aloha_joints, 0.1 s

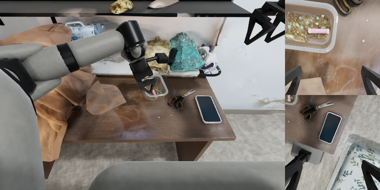R joints -94 57 -62 -83 57 89 -46, 477 -298 339, 13 14 -98, 35 -93 -9, 89. L joints -56 35 -53 -111 17 72 -49, 506 39 135, 10 -27 -96, -95 -31 -1, 90. Torso joints 578. Base. Camera 62 58 527, 69 -1 -72, 0 -100 1
[-0.969, 0.614, -0.925, -1.942, 0.292, 1.263, -0.858, 0.99, -1.637, 1.001, -1.088, -1.454, 0.998, 1.549, -0.800, 0.99, 0.578, 0.000, 0.000, 0.000]

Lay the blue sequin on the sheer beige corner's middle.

[-0.969, 0.614, -0.925, -1.942, 0.291, 1.263, -0.858, 0.99, -1.638, 1.001, -1.087, -1.454, 0.999, 1.549, -0.799, 0.99, 0.578, 0.010, -0.001, -0.001]
